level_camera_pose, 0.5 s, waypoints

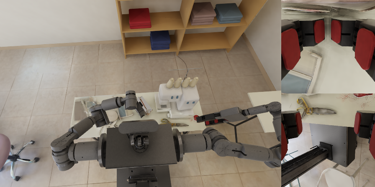R 472 1150 334, -67 75 2, 75 67 -3, 106. L -29 1269 456, 11 99 7, 51 1 -86, 13. Camera 1280, -1 89 46, 100 2 0
R618787333433575502575567497106 L493817364511599507551501414013

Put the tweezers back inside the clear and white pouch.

R618787334434575502575566497106 L493817364511599507551501414008
